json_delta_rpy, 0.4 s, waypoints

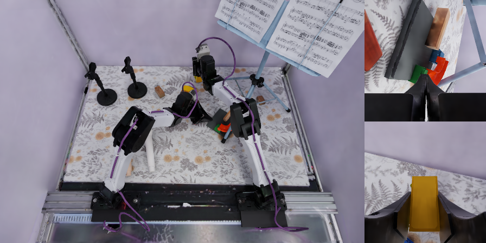R 671 -54 122, 93 24 -29, 25 -97 1, 34. L 384 -108 60, 33 -80 -50, 2 -52 85, 0. Camera -172 11 989, 50 1 -87, 1 -100 -1

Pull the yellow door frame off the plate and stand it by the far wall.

{"right": {"position": {"x": 15.7, "y": 8.7, "z": -15.3}, "rotation": {"roll": 1.3, "pitch": -0.8, "yaw": 5.2}, "grip": 0.00}, "left": {"position": {"x": 20.1, "y": -3.1, "z": 30.7}, "rotation": {"roll": -1.0, "pitch": -9.4, "yaw": 0.9}}}
